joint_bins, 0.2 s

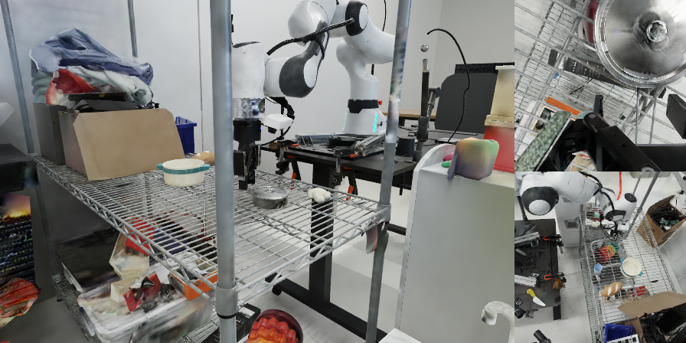R joints 13 63 -2 -68 4 133 67, 745 160 43, 2 4 -100, 84 55 4, 57. Camera 1252 810 293, -62 -74 -25, -77 64 0

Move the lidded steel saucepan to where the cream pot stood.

128 130 128 129 128 130 128 174
